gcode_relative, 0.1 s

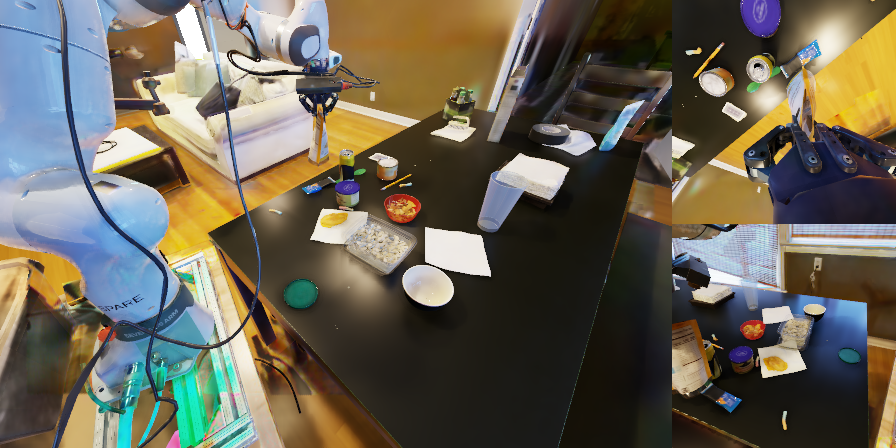R 617 418 252, 13 22 -97, -86 51 0, 21. Camera 159 -420 575, 39 65 -66, 84 -54 -4

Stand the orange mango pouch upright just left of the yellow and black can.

G91 G1 X13.6 Y2.2 Z-1.7 A0.0 B0.0 C0.0 S0.4
